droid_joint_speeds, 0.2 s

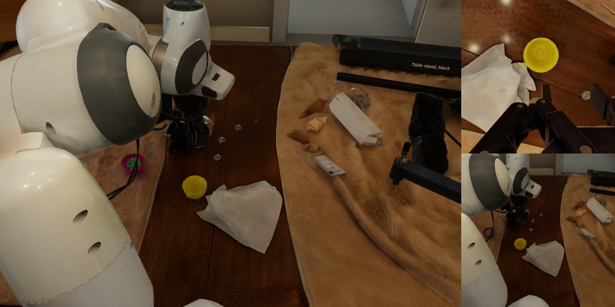R joints 24 26 -46 -113 25 131 52, 578 -198 151, 3 1 -100, 100 5 3, 49. Camera -206 -37 892, 68 -21 -70, -31 -95 -2

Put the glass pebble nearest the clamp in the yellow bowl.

[-0.31, 0.38, 0.18, 0.38, 0.18, -0.06, -0.15, 0.44]
